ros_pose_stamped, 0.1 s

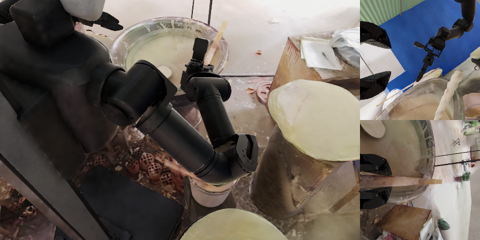R 505 -207 980, 86 13 -49, 13 -99 -4, 25. L 403 117 1132, 16 -98 -10, 53 17 -83, 50. Camera -321 -506 1741, 55 27 -79, 45 -89 0
right_pose: {position: {x: 0.5048, y: -0.2071, z: 0.9801}, orientation: {x: -0.861, y: -0.045, z: -0.504, w: 0.047}}
right_gripper: {position: 0.0246}
left_pose: {position: {x: 0.4030, y: 0.1173, z: 1.1316}, orientation: {x: 0.156, y: 0.724, z: -0.626, w: 0.244}}
left_gripper: {position: 0.0496}

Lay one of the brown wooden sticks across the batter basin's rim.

right_pose: {position: {x: 0.5336, y: -0.2000, z: 0.9808}, orientation: {x: -0.857, y: -0.087, z: -0.506, w: 0.046}}
right_gripper: {position: 0.0000}
left_pose: {position: {x: 0.4030, y: 0.1172, z: 1.1316}, orientation: {x: 0.156, y: 0.724, z: -0.626, w: 0.244}}
left_gripper: {position: 0.0502}
